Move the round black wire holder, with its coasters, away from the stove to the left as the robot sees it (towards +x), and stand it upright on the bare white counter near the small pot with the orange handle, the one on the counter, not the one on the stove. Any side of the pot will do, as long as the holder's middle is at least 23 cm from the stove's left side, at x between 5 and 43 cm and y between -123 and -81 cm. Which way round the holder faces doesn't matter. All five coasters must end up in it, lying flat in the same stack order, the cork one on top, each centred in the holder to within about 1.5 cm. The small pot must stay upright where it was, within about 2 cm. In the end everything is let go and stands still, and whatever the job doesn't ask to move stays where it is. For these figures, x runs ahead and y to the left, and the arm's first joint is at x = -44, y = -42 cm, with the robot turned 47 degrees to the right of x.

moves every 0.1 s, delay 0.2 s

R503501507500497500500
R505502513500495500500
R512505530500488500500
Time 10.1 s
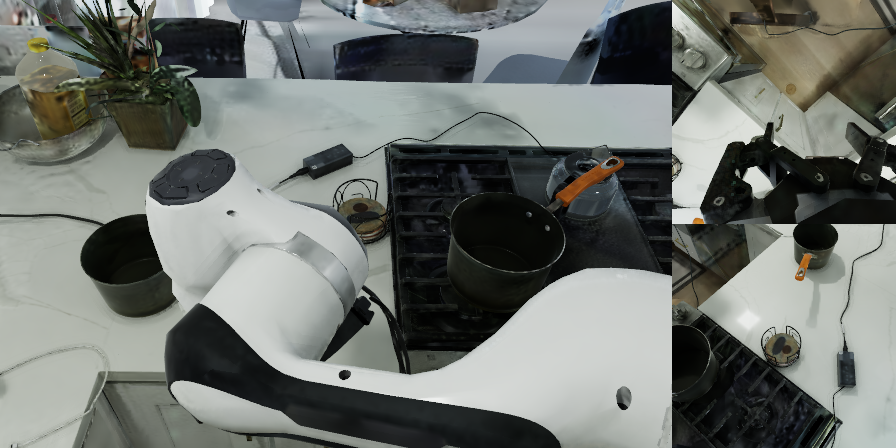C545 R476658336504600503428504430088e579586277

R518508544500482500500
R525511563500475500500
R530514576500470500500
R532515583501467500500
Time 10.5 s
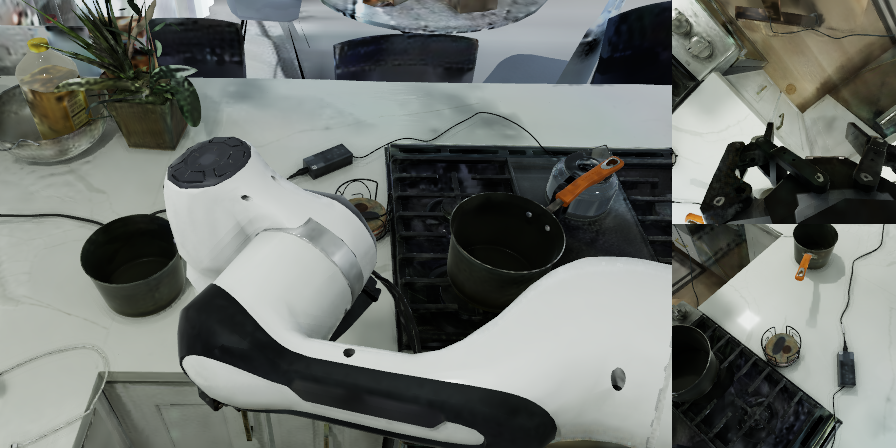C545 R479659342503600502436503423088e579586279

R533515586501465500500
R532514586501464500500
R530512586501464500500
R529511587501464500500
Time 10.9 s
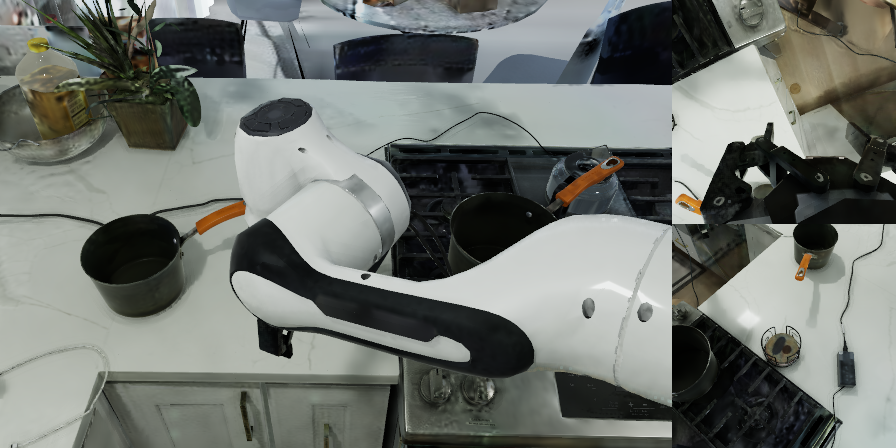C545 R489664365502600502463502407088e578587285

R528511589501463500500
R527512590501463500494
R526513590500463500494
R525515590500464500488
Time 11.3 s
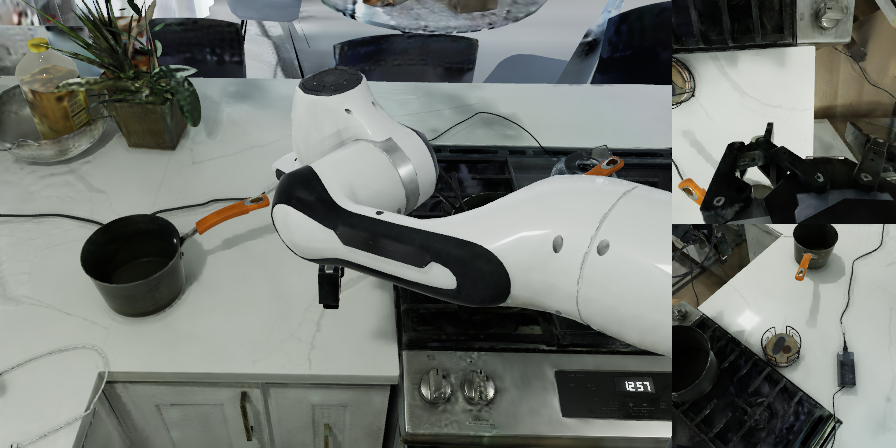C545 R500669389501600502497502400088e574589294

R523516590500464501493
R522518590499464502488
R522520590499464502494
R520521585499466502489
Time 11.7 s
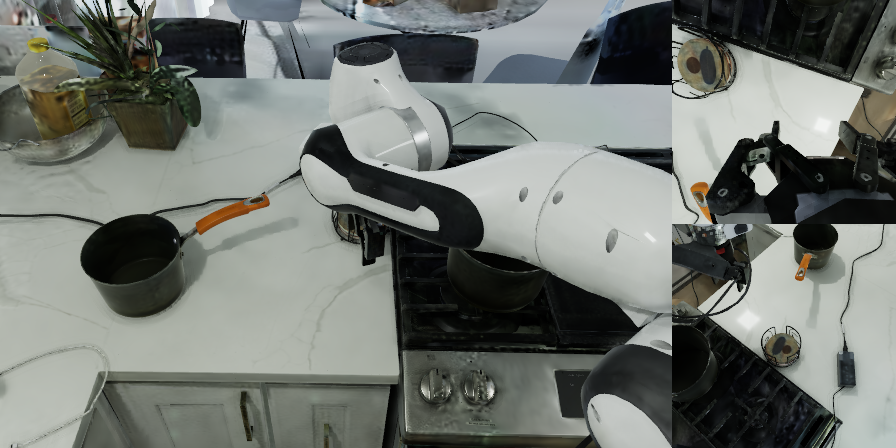C545 R511674413502600503532502405074e569594307

R518521580498468502494
R514518568498478502488
R510515558498486503493
R505510544498493503495
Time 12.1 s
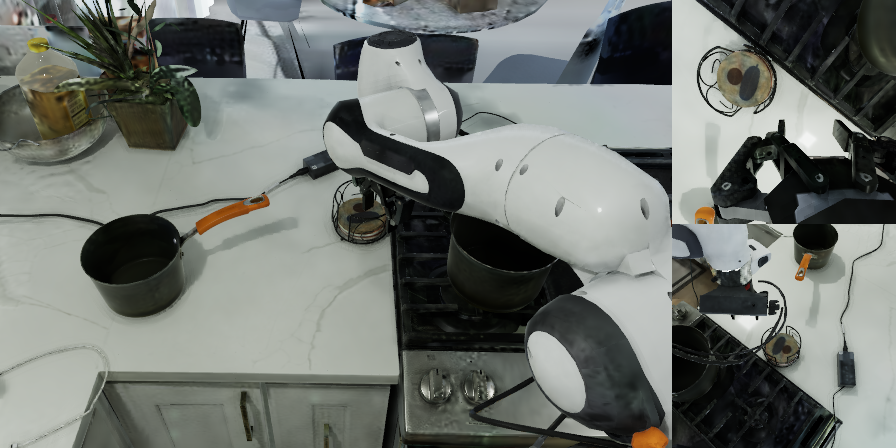C545 R520681436501600503561502420062e566603322

R501506533498496503500
R497501521498497503500
R495498513499498503500
R494496507499498503500
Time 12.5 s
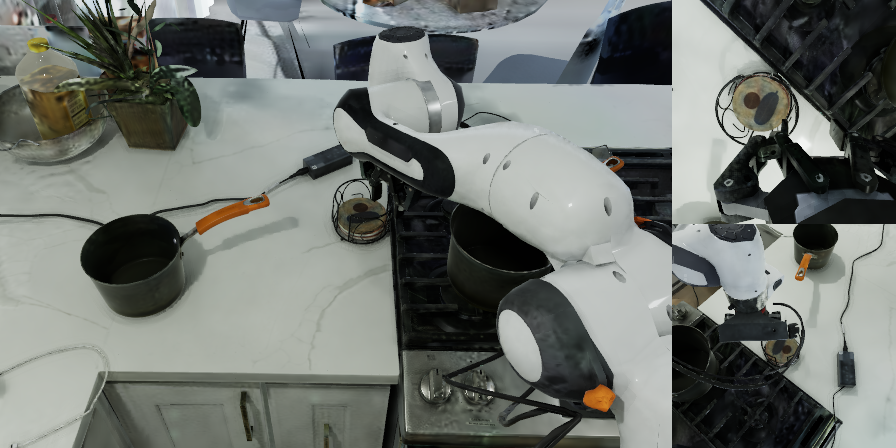C545 R524686448501600502566501425055e565612333

R495495504499498503500
R496495503498498503500
R496496502498498503500
R497497503499499502500
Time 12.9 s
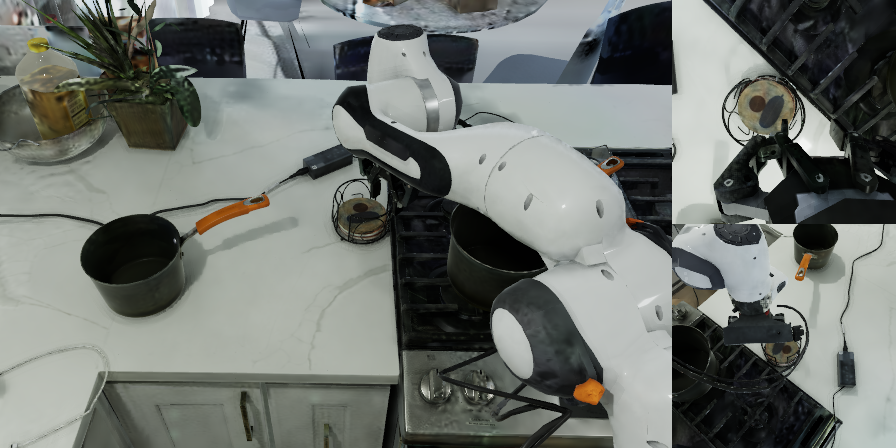C545 R523686449501600503566501425056e564614335

R499499503
hold
hold
hold
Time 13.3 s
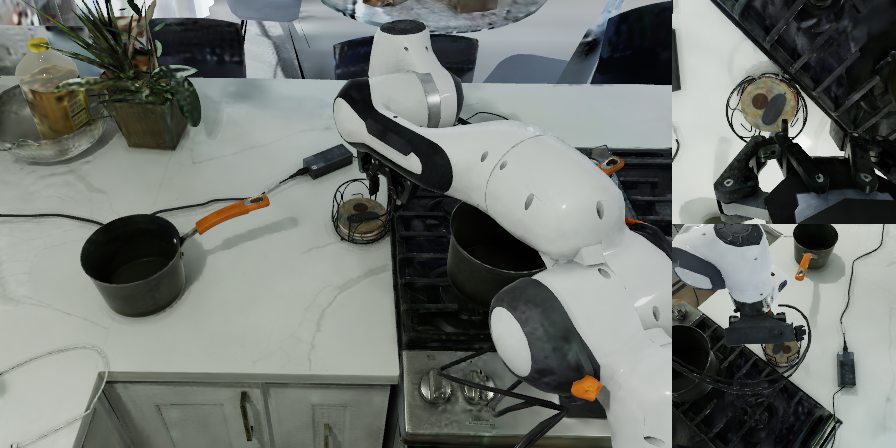C545 R523685450499600502567502426056e564615336

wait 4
R502505499
R503510499500499500500
R505522499
R506534498500498500500
R505539499
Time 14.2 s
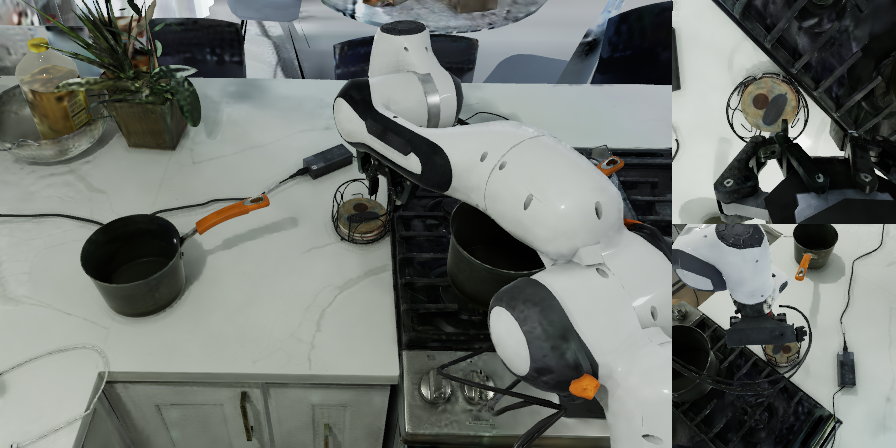C545 R522686450499600501567501426056e564616336

R503539499
R501530499
R501521499
R501511499502500501460
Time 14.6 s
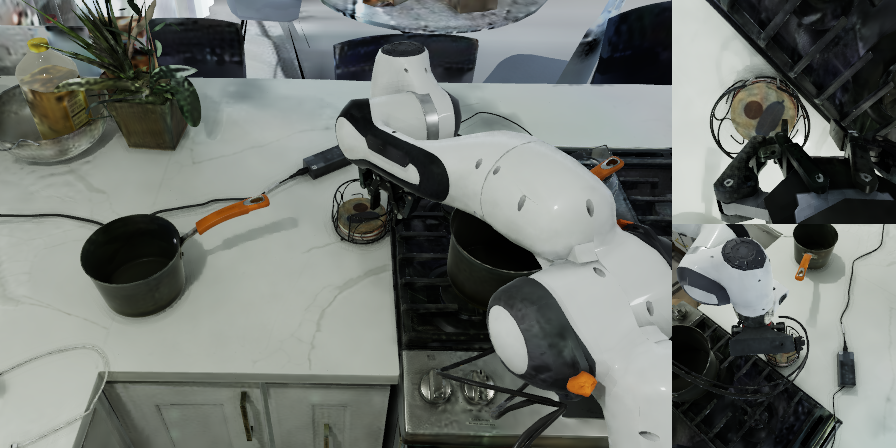C545 R524696450500600500568500427056e564617337

R501505499502500501460
R501503499502500501460
R500502499502500501460
R500502499501499501468
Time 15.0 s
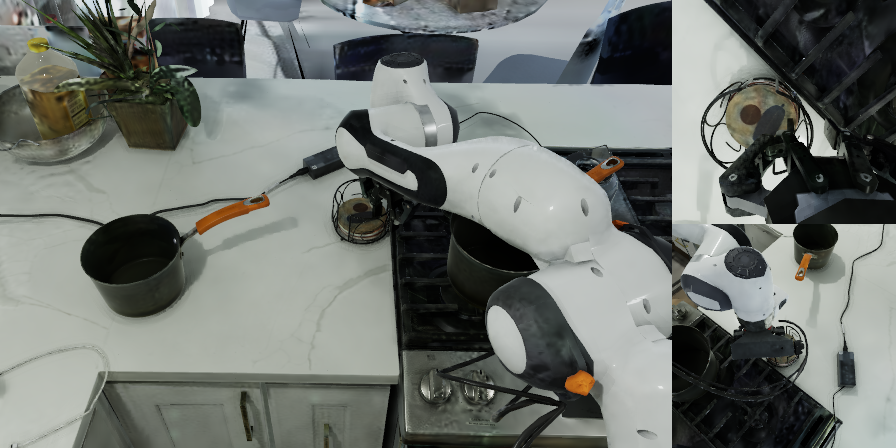C545 R524700450499600500568500427037e564618338

R500502498501499501478
R501502498501500501488
R502502497501500500495
R502502497501500500495
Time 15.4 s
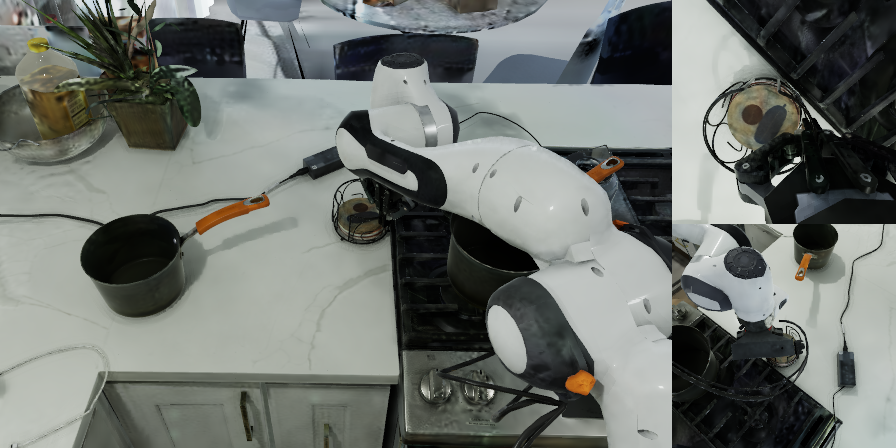C545 R523700451499600501569501427005e564617337

R502501497500500500495
R502501497
R502501498
R501501498
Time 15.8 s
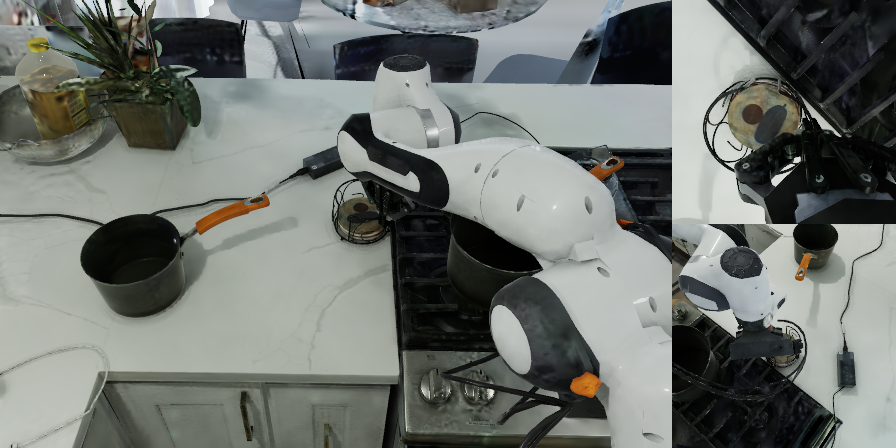C545 R523700451498600502569503427005e565616336

R501501498
R501497499
R501493499
R500485497
R499477496
R497474494
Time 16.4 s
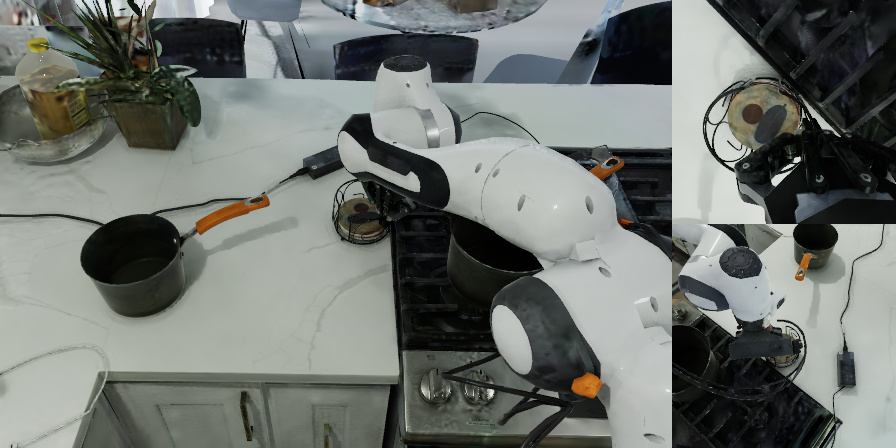C545 R524700450498600502569503427005e565616336

R495472494
R495475497
R496478499
R497481501
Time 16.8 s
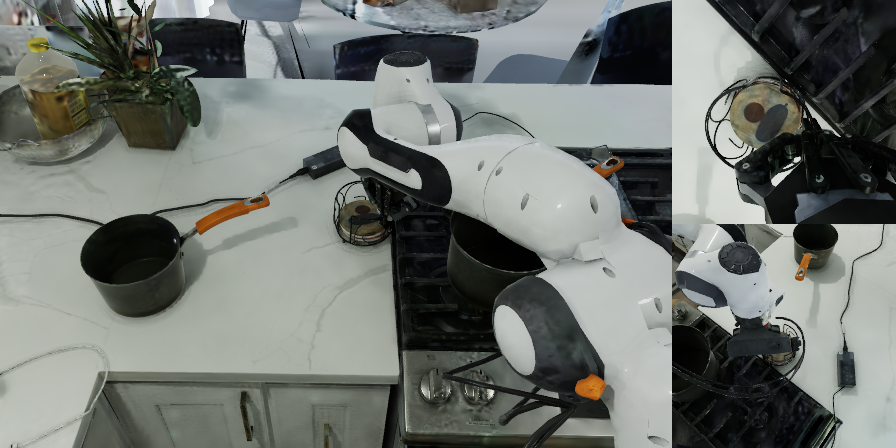C545 R524697448499600500569501427005e565615335

R497483502
R497484502
R497483502
R497484502
R498488502
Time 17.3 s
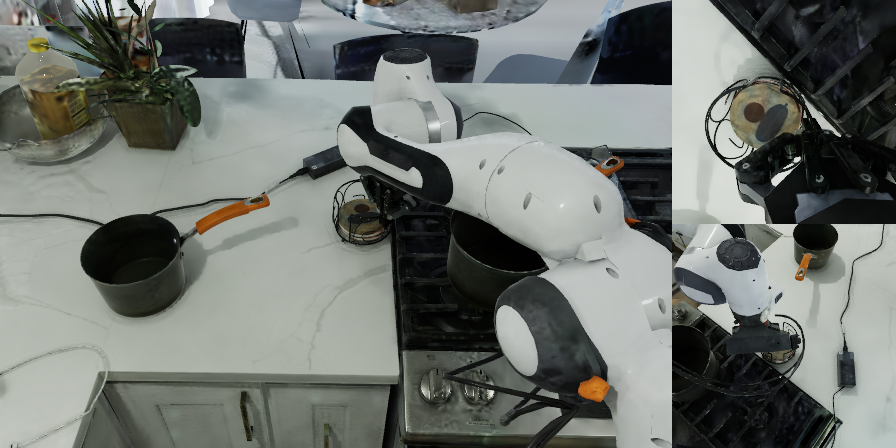C545 R523696448498600500569501428005e565614335

R498493503
R498498503
R499502504
R499503503
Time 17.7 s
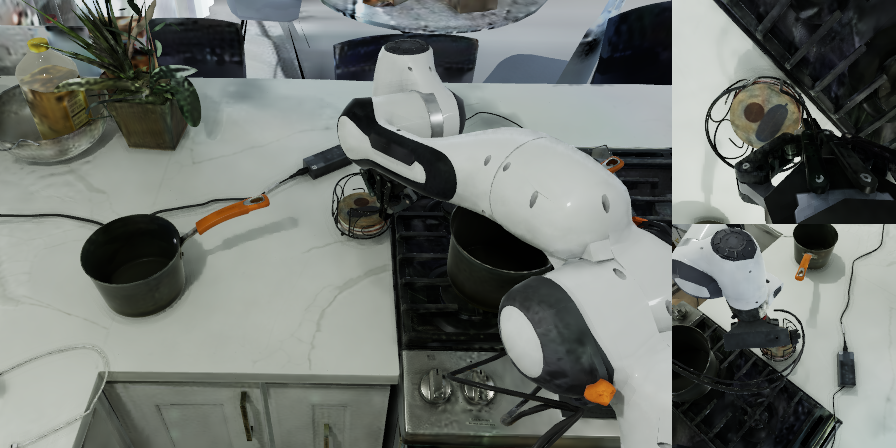C545 R523692447498600501569502428005e566613334

R499503504
R500503504
R500503504
R501502503
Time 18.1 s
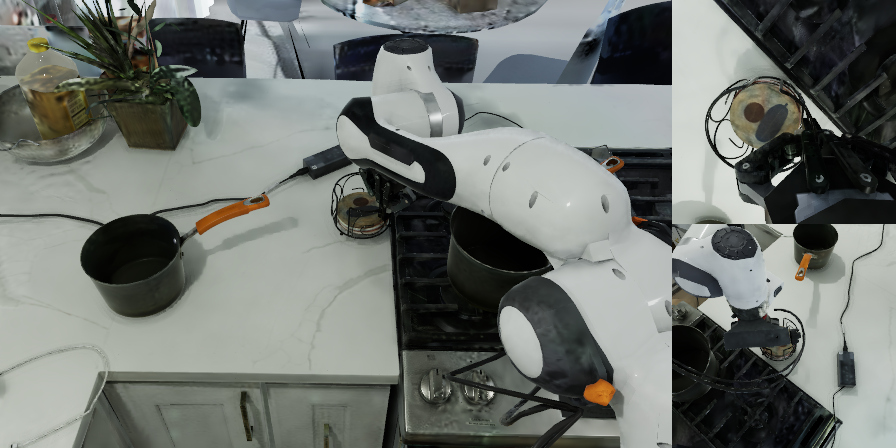C545 R523692447498600501569502427005e566613334

R501501502
R501500502
R502499501
hold
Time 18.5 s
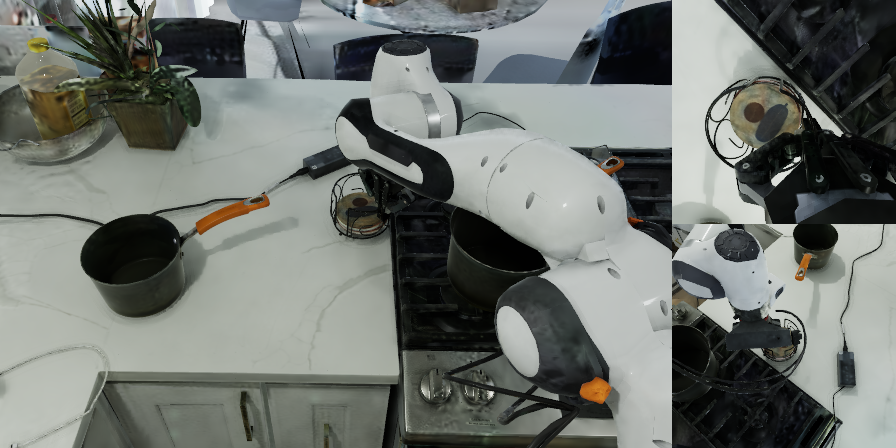C545 R522692448498600501568502427005e565614334

hold
hold
hold
hold
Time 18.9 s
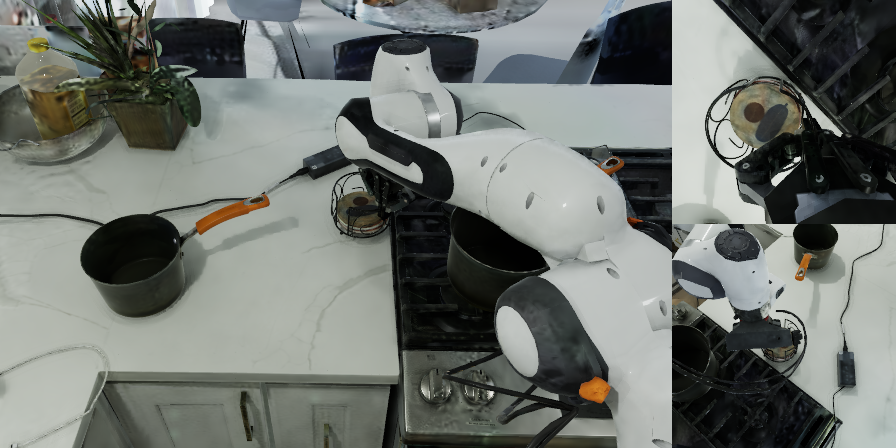C545 R523692448498600501569502427005e565614334

hold
R497498494
R494495489
R486494475
R479494461
R469495443501500501495
R462496430
R455497423
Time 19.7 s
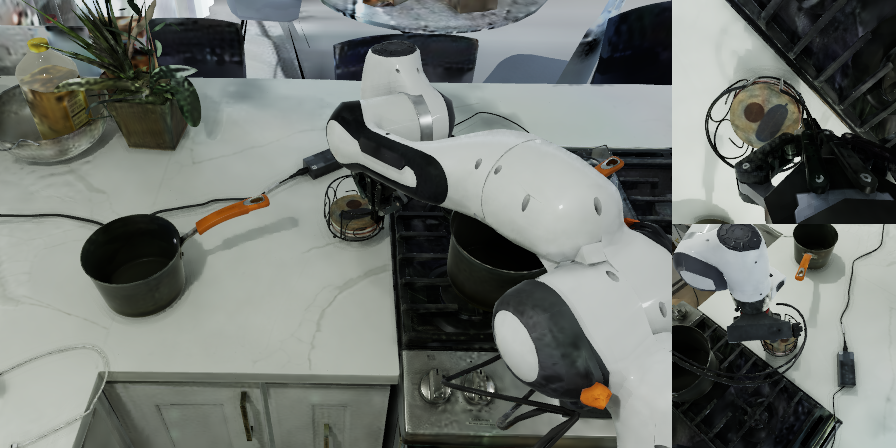C545 R518692444499600501568501427005e564612332

R452499419
R449500423503500502495
R447501428503500502495
R445501437504500502495
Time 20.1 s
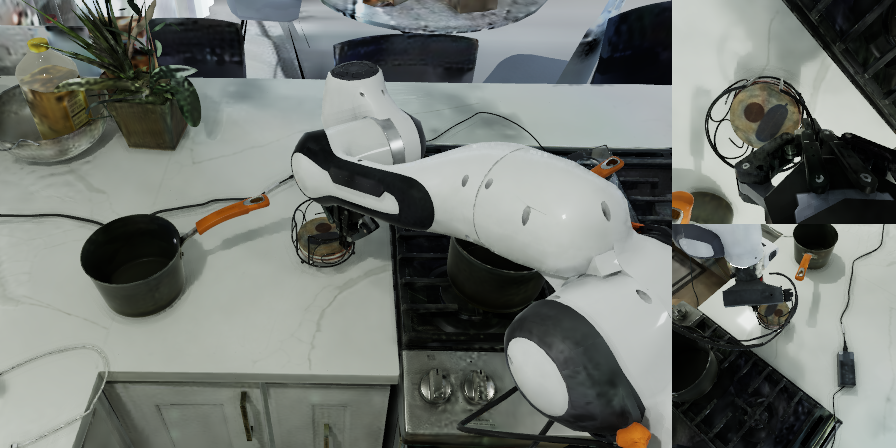C545 R502691425499600501568501427005e562604322

R443501445504500502495
R444502456504500502495
R446503464503500502495
R454509473503500502495
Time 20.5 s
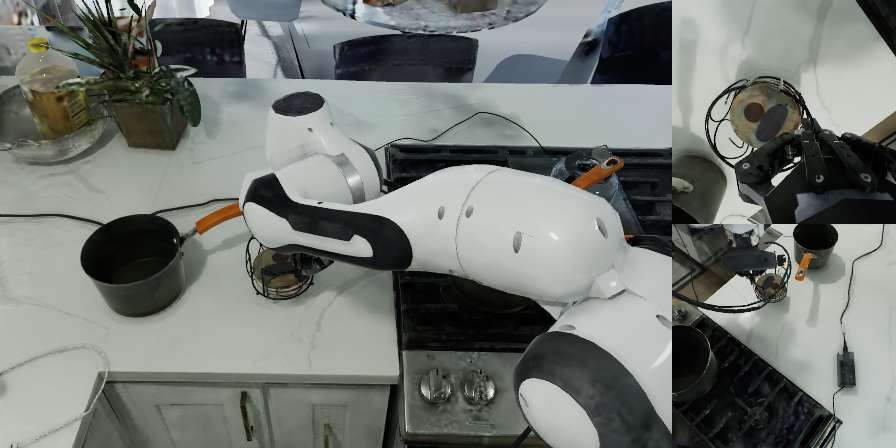C545 R483691407498600502569503427005e559600314

R459516480
R470523490
R479528496
R487525502
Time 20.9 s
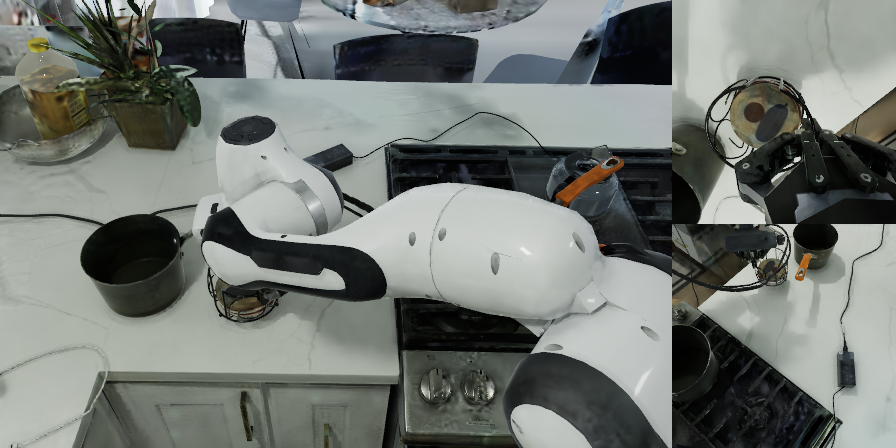C545 R469693397497600504569504428005e556601312

R493520504
R495511503
R496505502
R497503501
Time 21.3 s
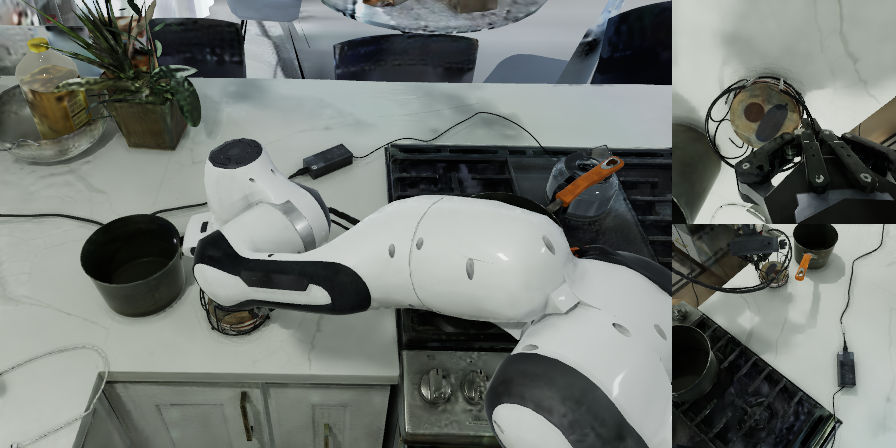C545 R466699396498600504569504427005e553603314

R497503501
R497503501
R497503501
R498503500
R499503499
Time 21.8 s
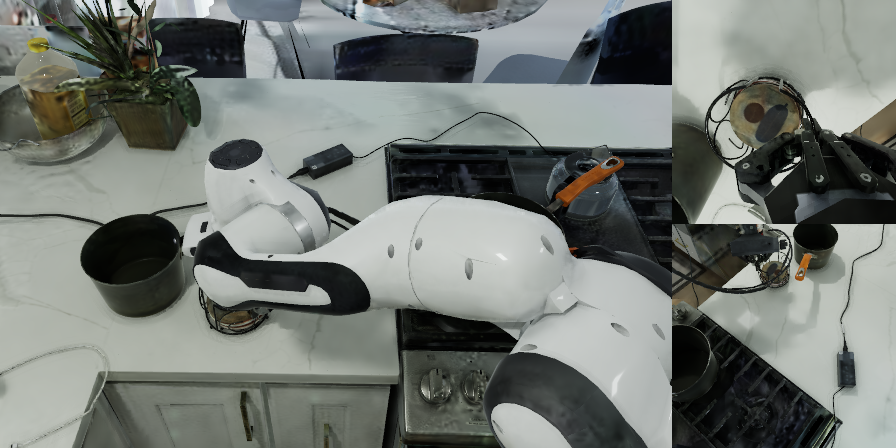C545 R465700397497600504568505427005e553603314

R501503499
R502503498
R503503498
R503503498
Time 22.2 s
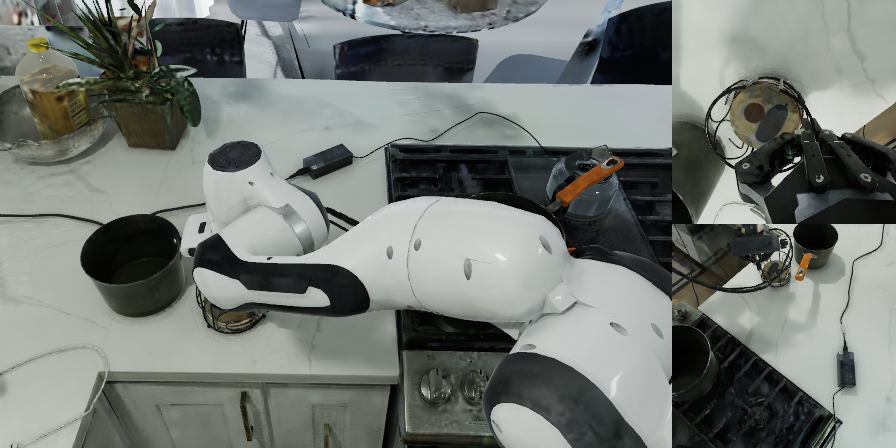C545 R464700397496600505569507428005e553604314

R503503498
R503503498
R503503498
R503503498
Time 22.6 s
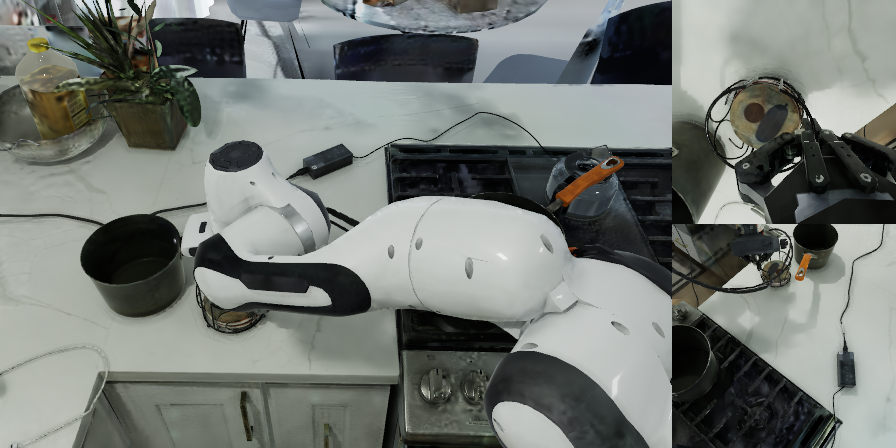C545 R464700397496600506569507427005e553604315

R503503498
R503503498
R503502498
R503502498499500499531
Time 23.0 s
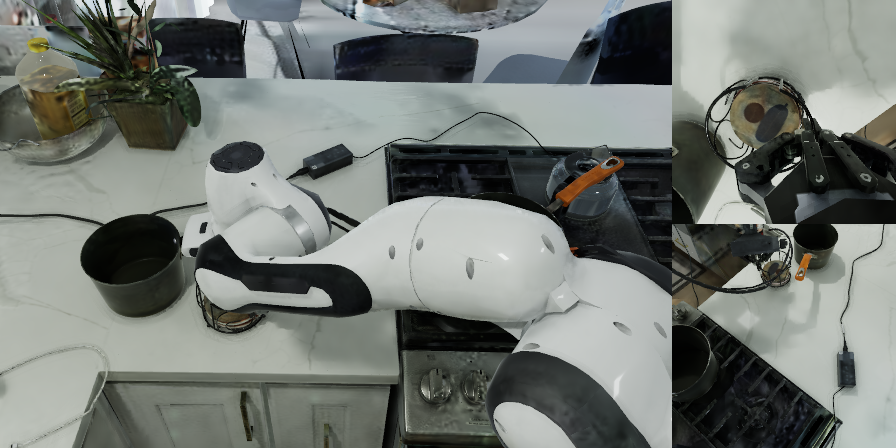C545 R464700397495600506568508428005e553603314

R503502498499500499531
R503502498499500499529
R500498500499500500519
R497494502500500500510
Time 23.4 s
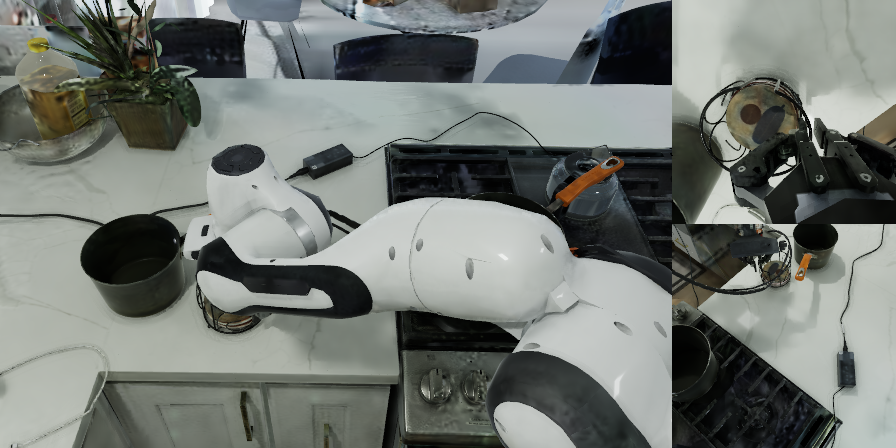C545 R465701397496600505568506427021e553603314

R496493502
R496494502
R496495501
R497497500
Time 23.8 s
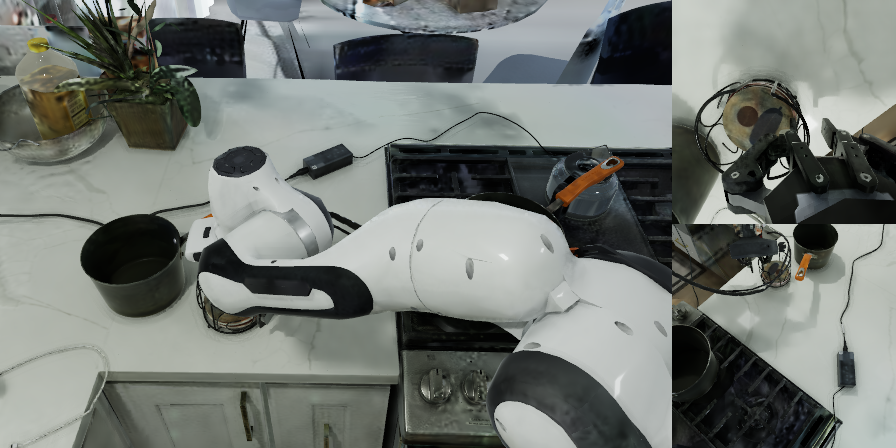C545 R465702397496600505568506427036e553603314

R498499499
hold
hold
R499494500500500500540
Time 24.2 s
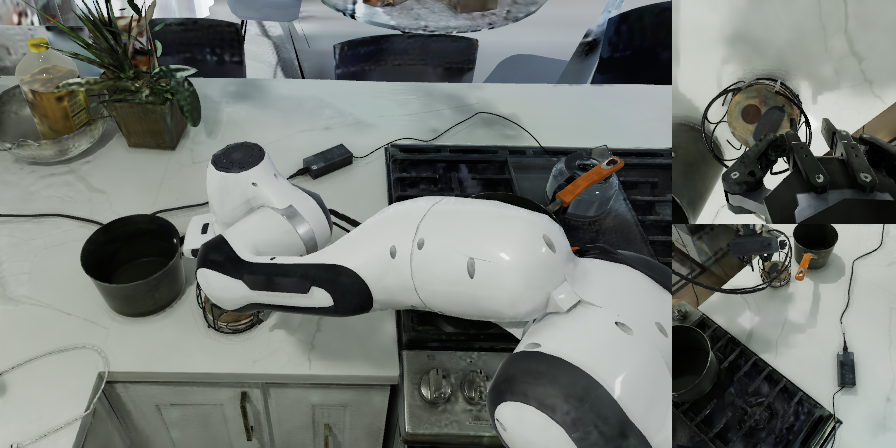C545 R465700397496600505568506427036e553603314

R499486500500500500540
R499469500500500500540
R500455500500500500540
R506447493500500500530
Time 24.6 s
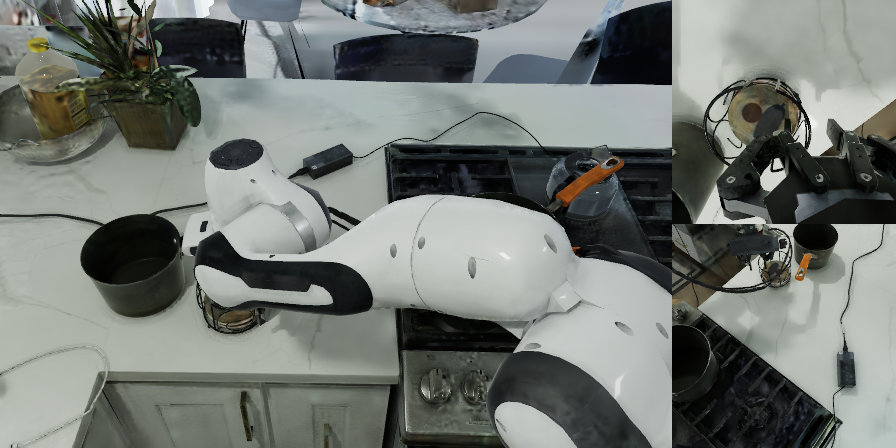C545 R465698397497600505568506427053e554603314

R513445486500500501520
R517456482500500501510
R518469481
R514485484
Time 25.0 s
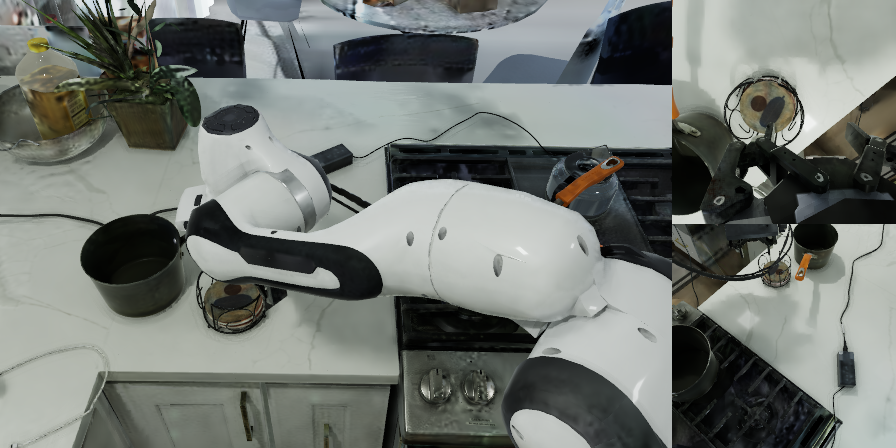C545 R466684396497600506568506427088e556600311

R510498487
R507504490
R505506492
R504504495
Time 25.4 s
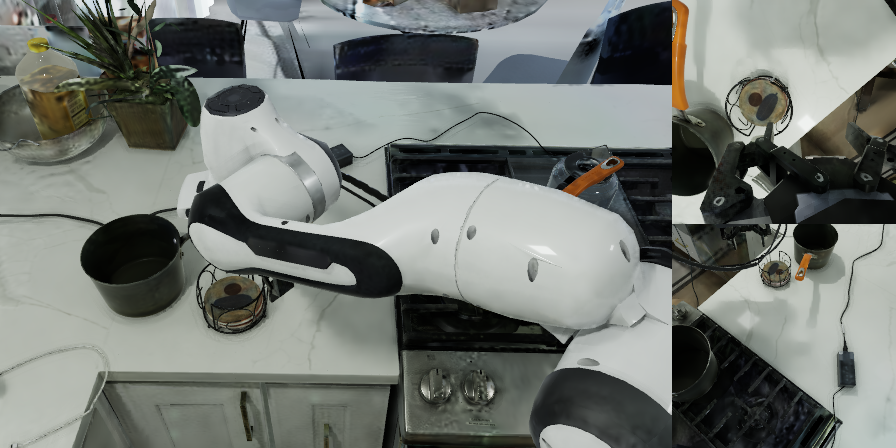C545 R469677393498600506568506427088e559597307

R502500498
R500498501
R499498501
R498499501
